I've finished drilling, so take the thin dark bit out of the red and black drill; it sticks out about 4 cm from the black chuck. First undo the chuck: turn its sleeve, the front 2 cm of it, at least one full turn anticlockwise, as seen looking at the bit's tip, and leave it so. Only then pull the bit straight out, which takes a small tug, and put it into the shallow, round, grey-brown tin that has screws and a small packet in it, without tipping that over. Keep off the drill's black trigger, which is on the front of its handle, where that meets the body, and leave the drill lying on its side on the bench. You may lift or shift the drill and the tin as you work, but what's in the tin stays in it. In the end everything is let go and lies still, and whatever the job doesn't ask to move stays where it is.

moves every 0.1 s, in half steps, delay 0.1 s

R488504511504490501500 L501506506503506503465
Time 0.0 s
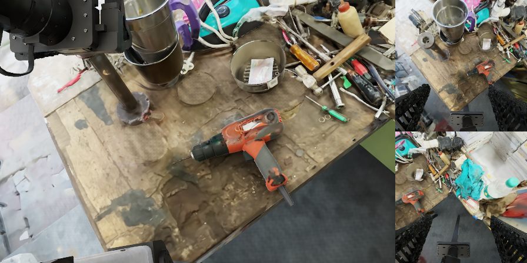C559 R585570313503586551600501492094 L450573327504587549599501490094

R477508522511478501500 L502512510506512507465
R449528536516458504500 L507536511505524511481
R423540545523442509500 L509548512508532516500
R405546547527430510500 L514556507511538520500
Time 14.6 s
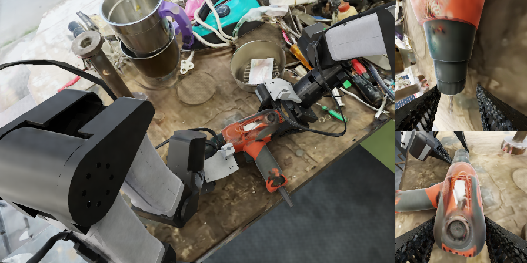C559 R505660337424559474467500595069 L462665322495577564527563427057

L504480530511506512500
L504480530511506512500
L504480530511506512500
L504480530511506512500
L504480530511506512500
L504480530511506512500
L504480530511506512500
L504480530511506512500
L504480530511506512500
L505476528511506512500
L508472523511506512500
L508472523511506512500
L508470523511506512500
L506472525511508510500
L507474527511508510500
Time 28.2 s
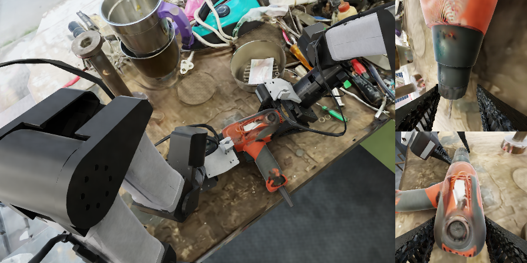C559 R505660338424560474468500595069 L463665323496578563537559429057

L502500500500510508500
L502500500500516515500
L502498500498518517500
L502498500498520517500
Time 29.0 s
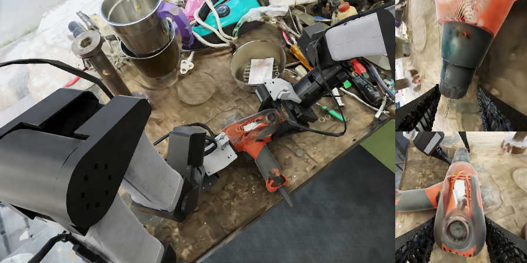C559 R505660338424560474468500595069 L463665323496578563546557432057

L503472487501522518500
L497466486502520522500
L495464487504520524500
L493468496502528532500
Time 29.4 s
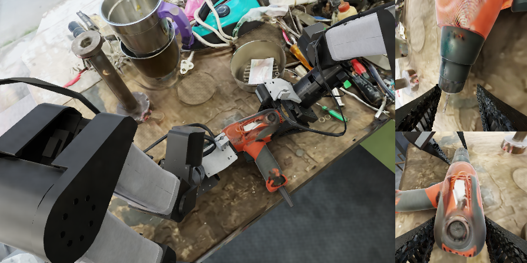C559 R505660337424560474468500595069 L464663320499580560547553430057

L491472504502536539500
L490474511501542543500
L492466525503548545500
L495464528505546542500
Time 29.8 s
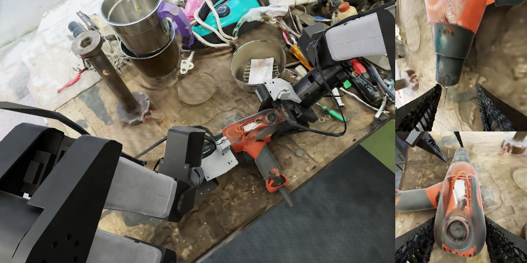C559 R505660337424560474468500595069 L463663317498583556541552425057

L500464531508544537500
L502466531510538532500
L502466532514534529500
L502466532515532527500
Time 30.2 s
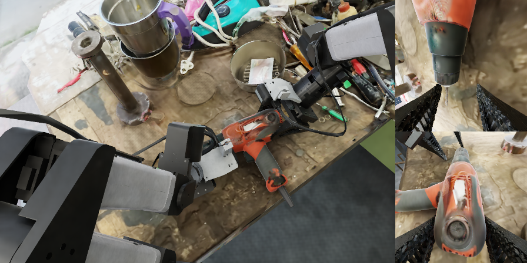C559 R505660337424560474468500595069 L463663317497585553532551420057

L500466533515530525500
L500466533515528525500
L500468531514526523500
L498474525512522522500
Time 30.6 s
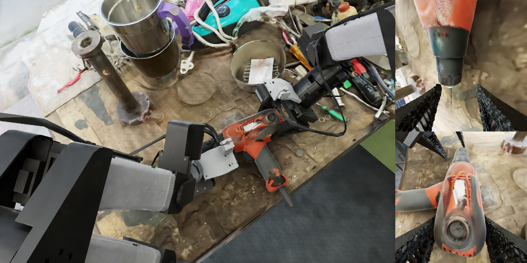C559 R505660337424560474468500595069 L463661319498584554528553420057

L495486514507518519500
L493492506504516517500
L495494505503512514500
L497496505502508510500
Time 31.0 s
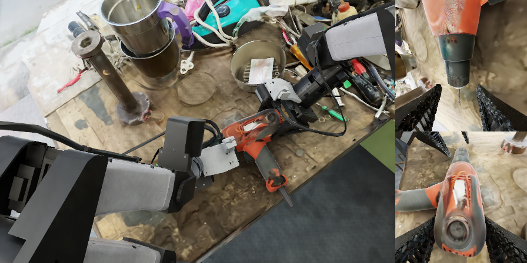C559 R505660337424560474468500595069 L463659321497582557520557420057

L499498502501506506500
hold
hold
hold
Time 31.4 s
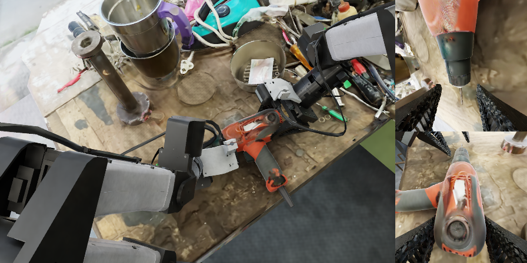C559 R505660337424560474468500595069 L462658321495582557515557419057

hold
L503496512504494493500
L503494520508490490500
L505494528512488489500
L507498533513486486500
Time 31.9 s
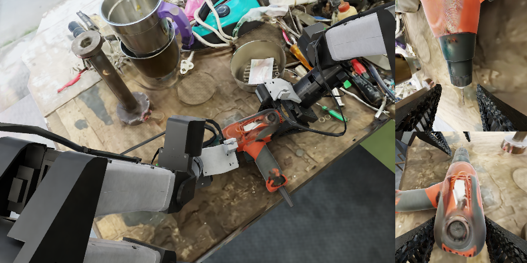C559 R505660337424560474468500595069 L463658322496581559515559421057

L504508530510488491500
L501512527509490494500
L500512523509492496500
L499510521509492496500
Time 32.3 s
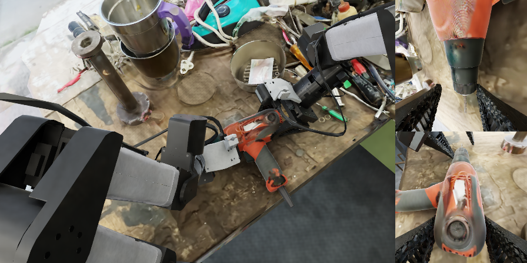C559 R505660337424560474468500595069 L463660325496579561518561423057

L498512509507494496500
L498514499503494497500
L497512497503494495500
L497508495503494495500
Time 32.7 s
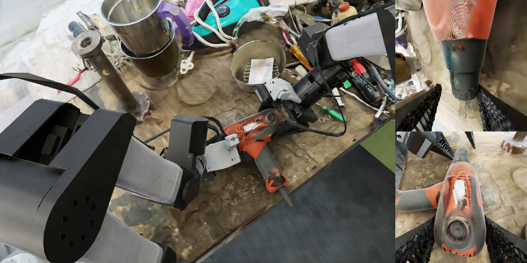C559 R505660337424560474468500595069 L463661326495578562518562423058

L497508495501494496500
L497508495501494496500
L497508495501494496500
L497508495501494496500
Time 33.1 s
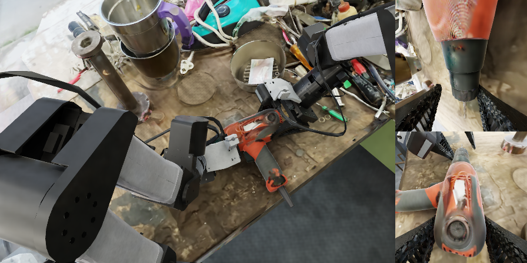C559 R505660337424560474468500595069 L463661326495578562519562424058

L497506495501494496500
L496506493
L496506493
L496506493
